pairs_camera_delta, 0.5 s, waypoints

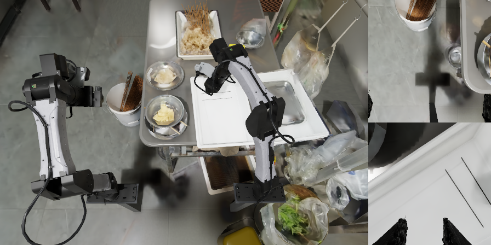R 114 -150 961, -25 34 91, 49 -76 42, 32. L -340 -84 773, 2 -1 100, 100 0 -2, 94. Camera 952, 0 -47 -88

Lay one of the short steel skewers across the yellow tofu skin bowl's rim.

R: position x=+29 y=-17 z=+89 rotation rx=+10.6 ry=-20.6 rz=-26.2 grip=-1 | L: position x=+0 y=+0 z=+0
